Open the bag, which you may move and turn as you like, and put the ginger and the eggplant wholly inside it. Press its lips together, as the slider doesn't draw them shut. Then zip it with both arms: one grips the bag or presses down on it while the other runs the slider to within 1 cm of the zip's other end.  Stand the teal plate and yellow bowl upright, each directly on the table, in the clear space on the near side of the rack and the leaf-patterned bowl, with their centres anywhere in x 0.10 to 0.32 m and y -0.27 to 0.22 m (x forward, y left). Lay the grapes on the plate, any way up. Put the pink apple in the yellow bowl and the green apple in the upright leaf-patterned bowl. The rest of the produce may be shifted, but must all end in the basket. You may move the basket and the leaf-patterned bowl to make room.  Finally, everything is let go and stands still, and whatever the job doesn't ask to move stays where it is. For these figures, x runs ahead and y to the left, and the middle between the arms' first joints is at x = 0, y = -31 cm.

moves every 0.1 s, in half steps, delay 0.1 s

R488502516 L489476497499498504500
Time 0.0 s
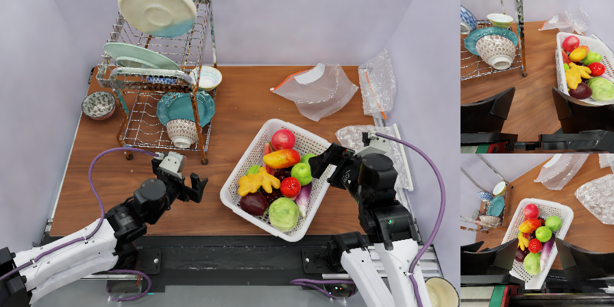C561 R565686347484545588591542495086 L474705348546526585589486456086

R474502533499500502500 L476452495498498507500
R461504551499500504494 L464424492496496509500
R455502567502502506494 L462392492500496508500
R471492558508506506500 L469418494498496509500
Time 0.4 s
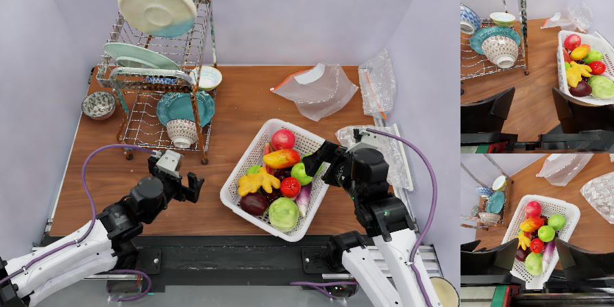C561 R560688350481549585591542496083 L471700347544528585590488457086

R470484563510508507495 L464438492494496516500
R467480566513508509500 L459450489492496521500
R465482565513506509500 L462446490493496519500
R458482571511504509495 L458424491496496514500
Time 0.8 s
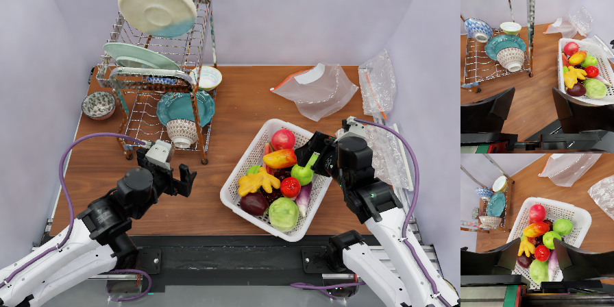C561 R555690357480551584590543495076 L467689346541531586591491460086

R455474576514506511495 L455424490496496516500
R452468577516504512500 L451426489494496516500
R447462582516504512495 L449424488494494516500
R447454582518504513495 L444428485494490514500
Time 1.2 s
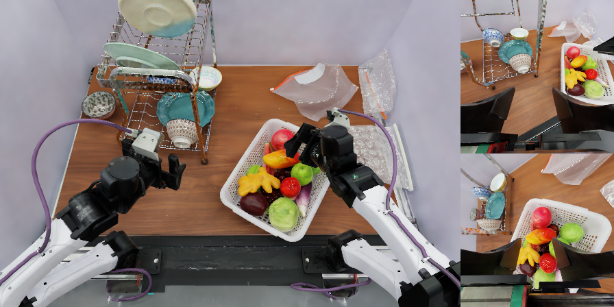C561 R549695365480554582590544494071 L460677345536533587593495463086

R447450582520506513500 L444430485493488512500
R447446582521504515494 L437432485493484510500
R447452582519504515495 L433432484492478509500
R447456582517504514500 L428434483492476509500
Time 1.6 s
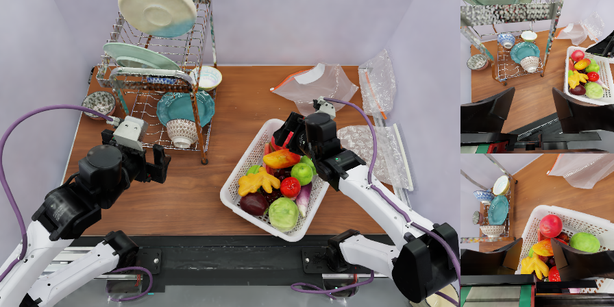C561 R541696377478553582588546494062 L451664343527537589596498472086

R458456562516504512500 L448454486493484506500
R452456564516504512494 L442458488493480504500
R450458571516504512494 L438456487493478504500
R446460578516504512500 L438446489495478504500
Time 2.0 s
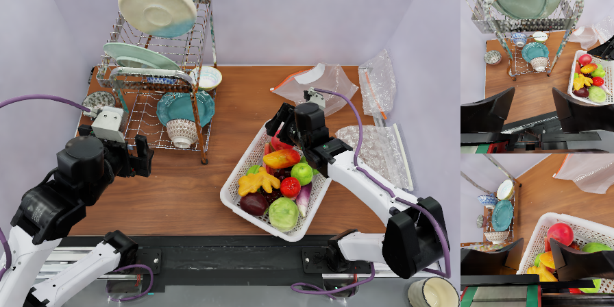C561 R535696383477552582587549494059 L443658342517540590598499482086

R441466584514502513495 L445442489497482503500
R439466583512502513495 L452452487497486503500
R439460583515502514500 L461460487495490504500
R435460584515502514494 L469464488497492503500
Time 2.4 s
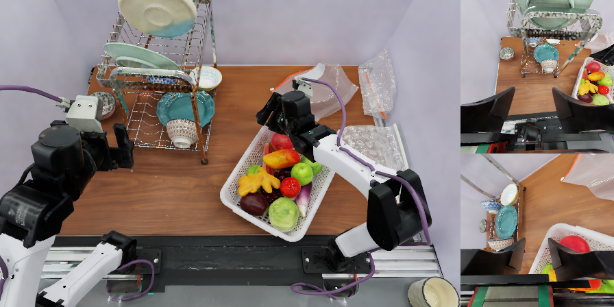C561 R527697396475551582586551494052 L432649341503541591600499498086

R434466582513502515494 L478466490497496503500
R434466580512502513500 L483470492499498502500
R432468582512502513494 L490476495
R432470580510500514494 L497482497
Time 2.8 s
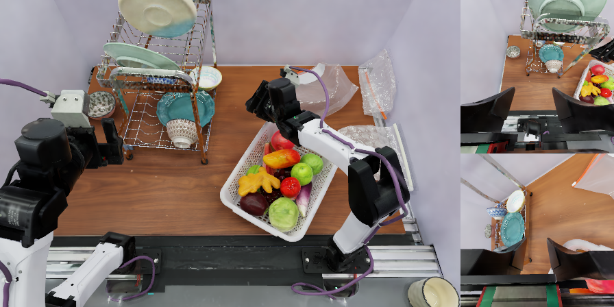C561 R519698405474550582584554494046 L429646340498543590600500502086

R436470579510500514500 L503486497
R438478581510500512495 L504484499
R438488579508500512500 L502482499
R438494572507500510500 L500482500
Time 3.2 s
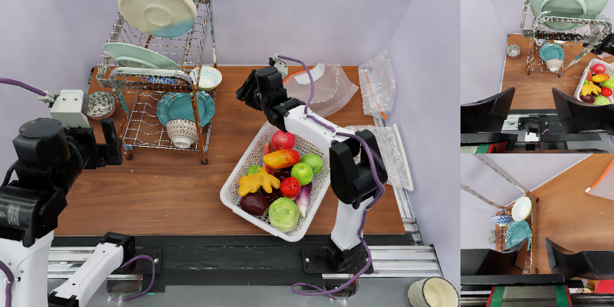C561 R511698418472548583582557494039 L429647339499544590600500501086

R442506571507498508500 L501484502
R443512569506498507500 L501490502
R454506555506498507500 L501496502
R458512556506498507500
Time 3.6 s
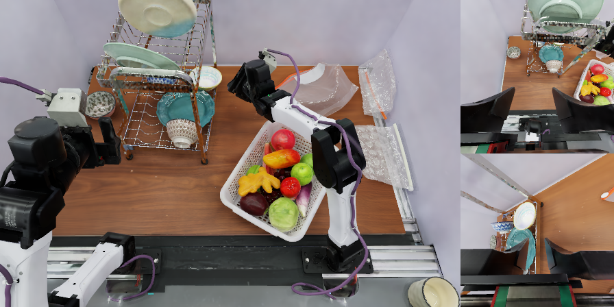C561 R504703429471547584581559495037 L429645339499543590600500501086

R463514551506498505500
R462510555506498507500
R466510547506500505500
R474508539
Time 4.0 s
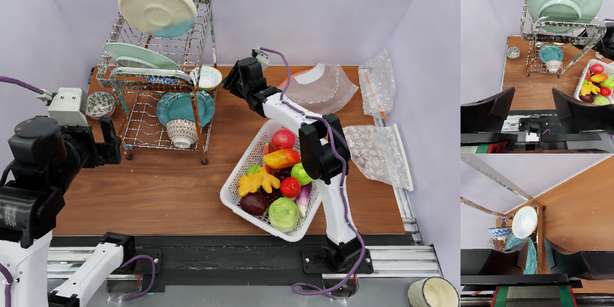C561 R500709437471546584580559495037 L429645339500543590600501500086

R478502531
R481496528
R485492521
R489492518
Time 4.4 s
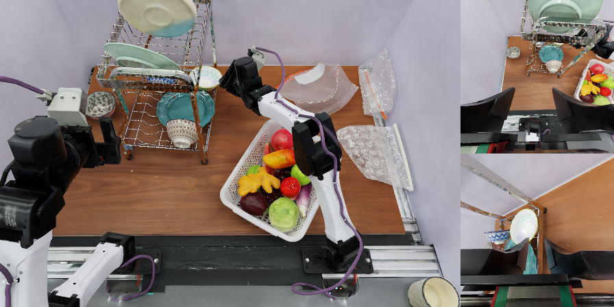C561 R497712441470546584580560496037 L429645339500543590600501500086

R490494515
R489494518
R487496520
R489498518
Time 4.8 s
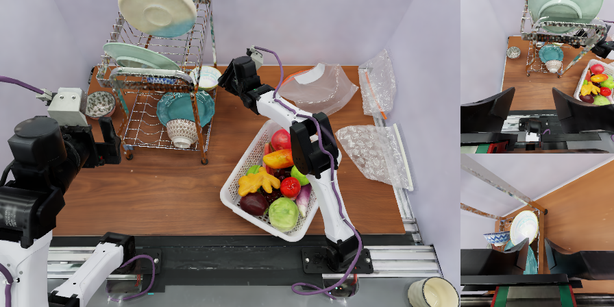C561 R496713443470545584580560496037 L429645339500543590600501500086

R489496514
R494492508
R494486508
R494482508
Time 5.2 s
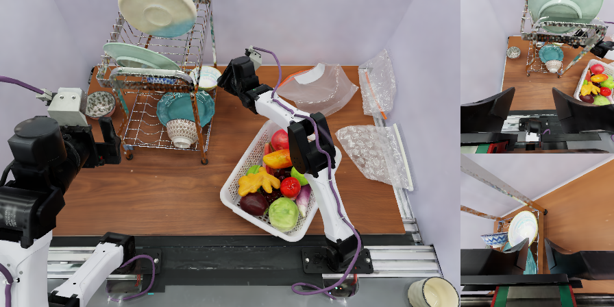C561 R496715444470546584580560496037 L429645339500543590600501500086

R494482508
R495484506
R495490506
R497494503
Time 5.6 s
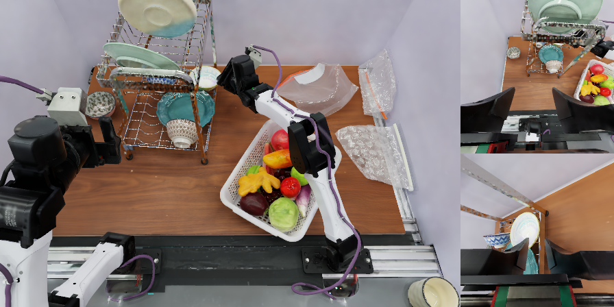C561 R495713445470545584580560496037 L429644339500542591600501500086

R497496503
hold
R499500498
hold
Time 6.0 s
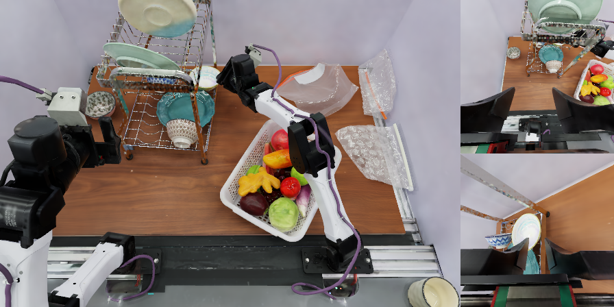C561 R495712445470544585579561496037 L429644339500542591600500500086

hold
R496516509
R491526519
R491534526
R490536524
R492528517
R492514517
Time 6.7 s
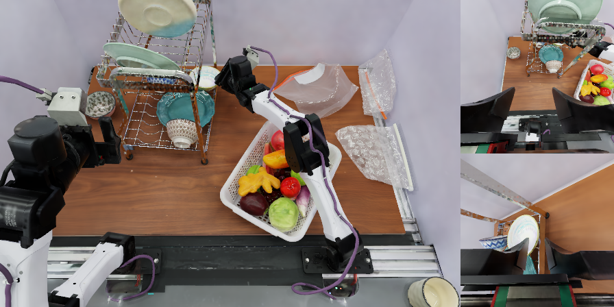C561 R493718449470544584579561496037 L429644339500542591600500500086

R495502512
R495502510
R494506508
R491510511
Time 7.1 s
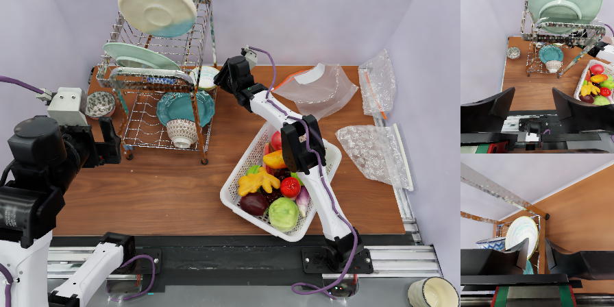C561 R492719451470544585579561496037 L429644339500542591600500500086

R492512509
R493512506
R496508501
hold
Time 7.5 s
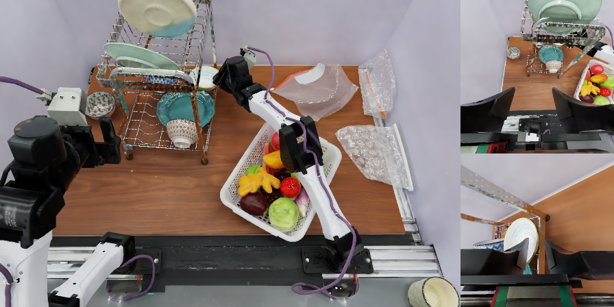C561 R491721452470544585579561496037 L429644339500542591600500500086

R498496499
R498496501
R498496501
R498496501
R498496499
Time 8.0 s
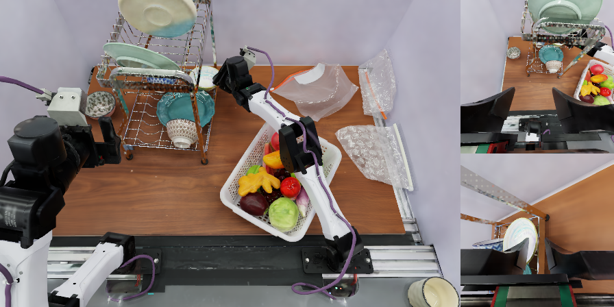C561 R491721452470544584579561496037 L429644339500542591600500500086

R498500499
hold
hold
R500500500500500500463
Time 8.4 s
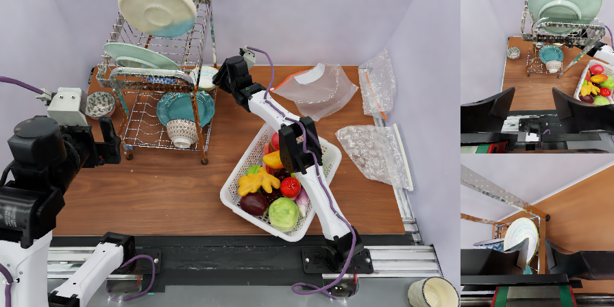C561 R491721452470544584579561496037 L429644339500542591600500500086

R500500500500500500463
R501500502500500500477
R498500499498498501495
R498500499500496500494
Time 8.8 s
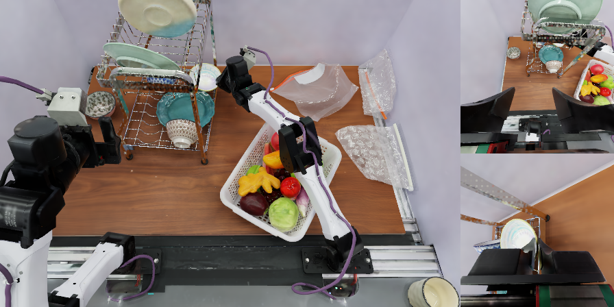C561 R491721453471544585579561495007 L429644339500542591600500500086

R498502499500496500494
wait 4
R501484496
R502466491
R505452488
R508436483
R520428475
R530420468
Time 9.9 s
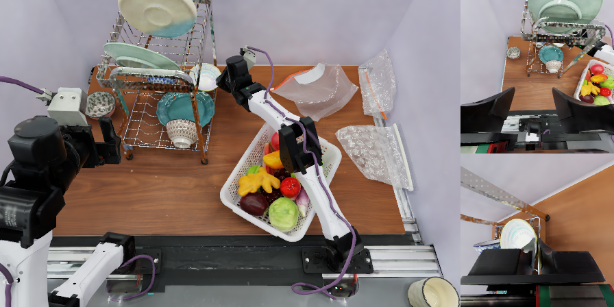C561 R492720452471545584580560495007 L429644339500542591600500500086

R542414465
R546408466
R554402470508500506494
R554392470513500509494
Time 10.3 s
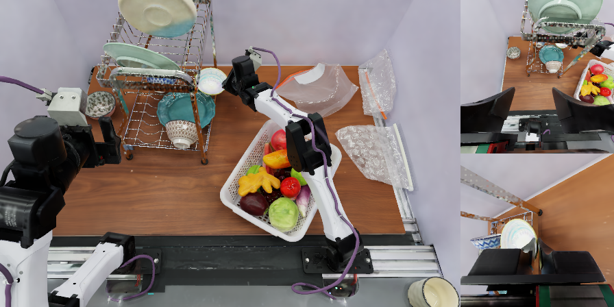C561 R499720445472552581582556492007 L429644339500542591600500500086

R555380467515500510494
R558368464520500513494
R556356457523498514494
R559346452527498515494
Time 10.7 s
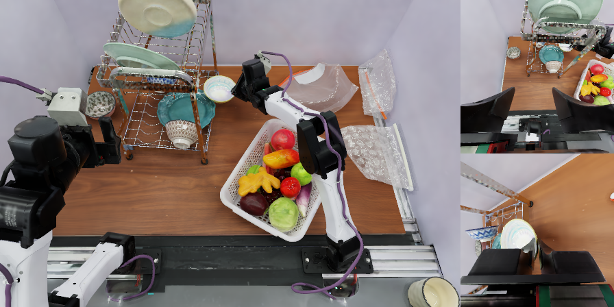C561 R506719436471557577584554491007 L429644339500542591600500500086

R558342441528498517494
R555346432528498517494
R548356421527496515494
R542368415525496514494
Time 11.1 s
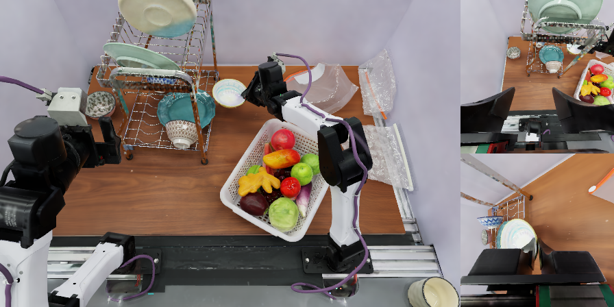C561 R515707422467555577582556495007 L429644339500542591600500500086

R529384400519490509494
R521396388512488505494
R507414367501482498494
R499434348491476492494
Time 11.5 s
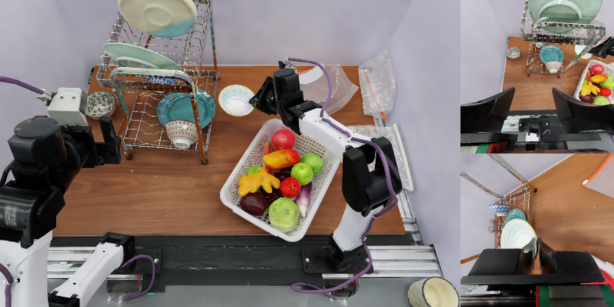C561 R520697407463553576582557501007 L429644339500542591600500500086

R477458330483472486494
R466480320476468482494
R454498328476468482494
R448510338476470482494
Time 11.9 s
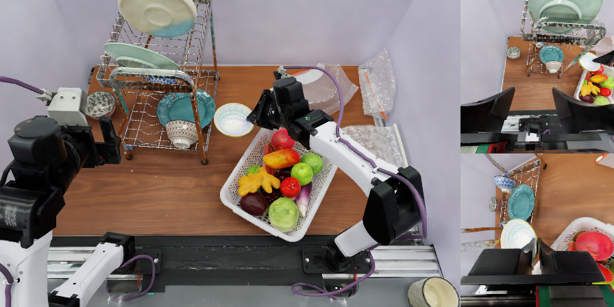C561 R514690383454560566585552511007 L429644339500542591600500500086

R436516358483470486494
R424516374491472490494
R410514393497472497494
R400512406502474499494
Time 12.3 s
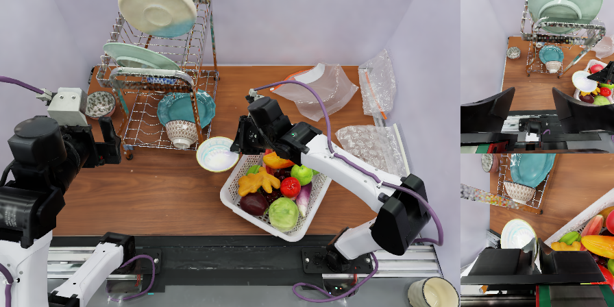C561 R501693360446570548584547526007 L429644339500542591600500500086

R387520420503476503494
R375528430503480503494
R365524444505488509494
R357510454508494514495
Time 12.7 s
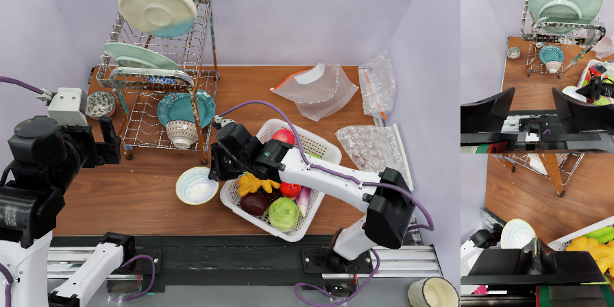C561 R485702342442575533580543542007 L429644339500542591600500500086

R350500465510502520494
R347500470511506522495
R353508476509508522494
R360518478508510521494
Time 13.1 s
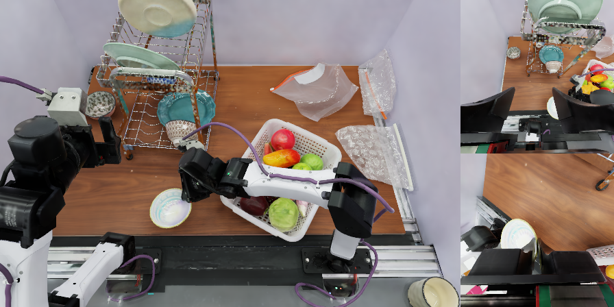C561 R463712330440575528576542550007 L429644339500542591600500500086

R384528494508512519494
R402534506508514519494
R426536519508514521494
R441536528506514521494
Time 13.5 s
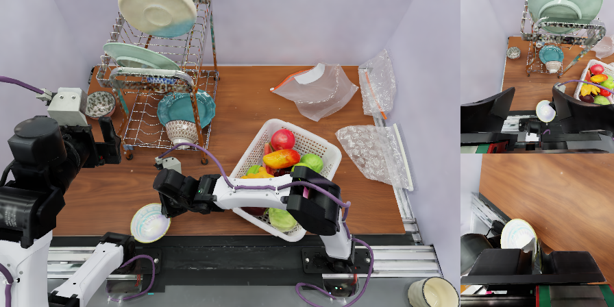C561 R451724325441576527576541551007 L429644339500542591600500500086

R454506528507514523495
R464482525506514521494
R475468522506512519494
R481466520504512515494
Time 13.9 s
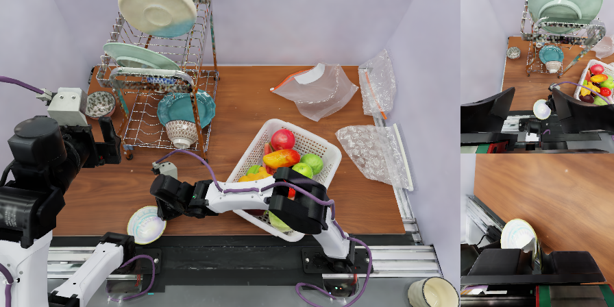C561 R447731327439574528575543550007 L429644339500542591600500500086

R483470520506512513495
R487472518506512513494
R486474517505510511494
R489476512503508510494
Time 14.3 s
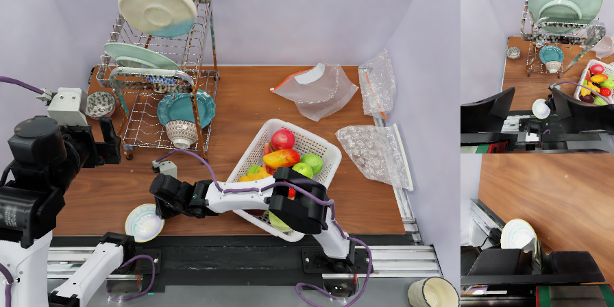C561 R445729328437571531575545549007 L429644339500542591600500500086

R495482506502504506494
R499486502
R500488500
R500490500
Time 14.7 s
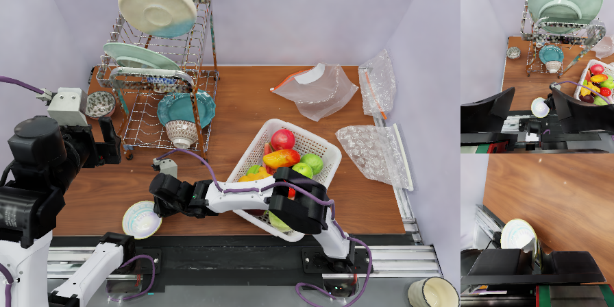C561 R445728329436570533575546547007 L429644339500542591600500500086

R502490499
R502490499
R502490499
R502492499
R502494499
hold
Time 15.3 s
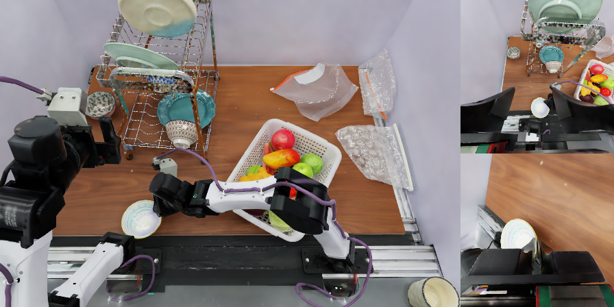C561 R445727329436569533575547547007 L429644339500542591600500500086

R502504499
R504508499
R502506499
R502506499
R502504499
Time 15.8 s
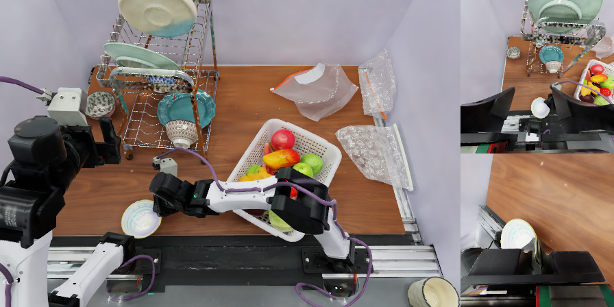C561 R445726329436569533575547547007 L429644339500542591600500500086

R501504498
R501504498
R501504498
R498512507505496503494
R494518514512494507494
R491520519515492510494
R486514515514494511494
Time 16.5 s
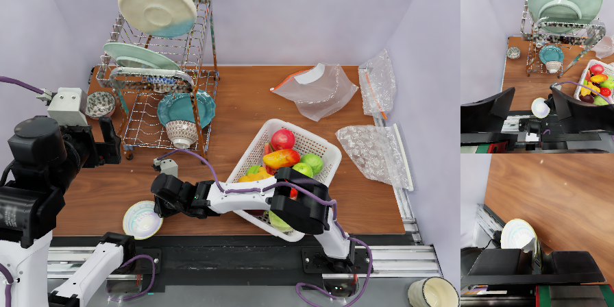C561 R446729329435568533573546551007 L429644339500542591600500500086

R480508516512496511494
R480510518511498509494
R484518517509498508494
R492532515507500504494
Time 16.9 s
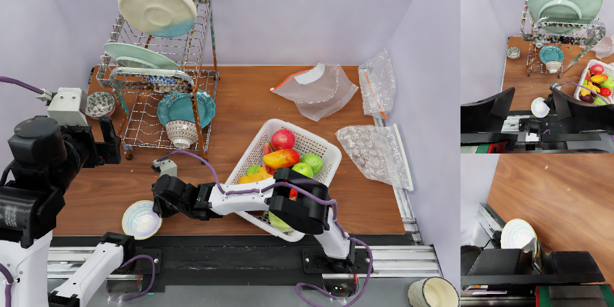C561 R444728330431563534570547555007 L429644339500542591600500500086

R496540514
R497540511
R495538512
R497534511501502498518
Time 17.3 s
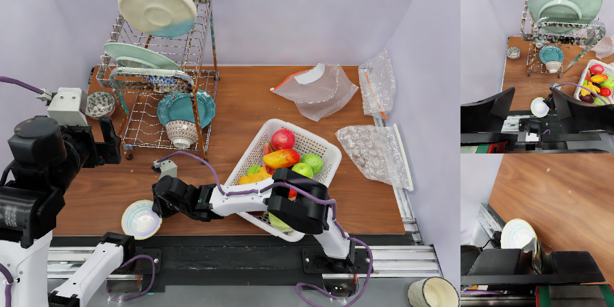C561 R443728330429561535568547556007 L429644339500542591600500500086

R497532511501502498518
R497532511499502498517
R500536508
R504538505498502494500
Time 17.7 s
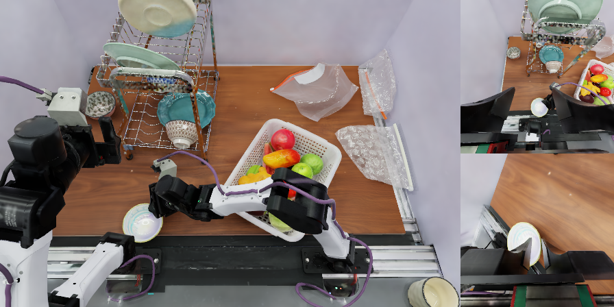C561 R442728331428559536567548556024 L429644339500542591600500500086

R507534502498500492500
R506520500498500494500
R504508501
R504502501
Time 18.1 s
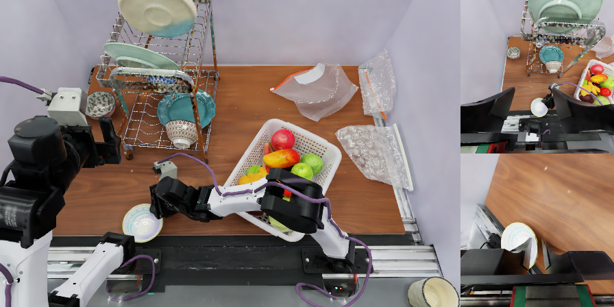C561 R442732332429561536568547556024 L429644339500542591600500500086

hold
hold
R504502499
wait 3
R509482502
R514460506
R520434511
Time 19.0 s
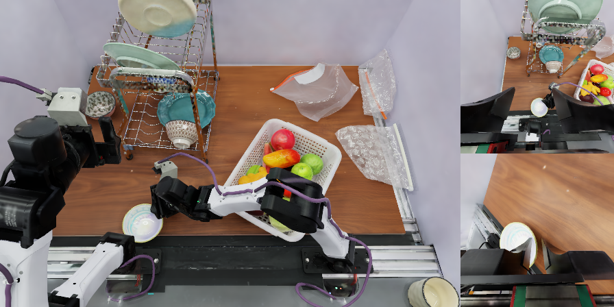C561 R443733332430562535569546555024 L429644339500542591600500500086

R523406514
R532378516504500507500
R539366513505500511500
R562378505504500513500
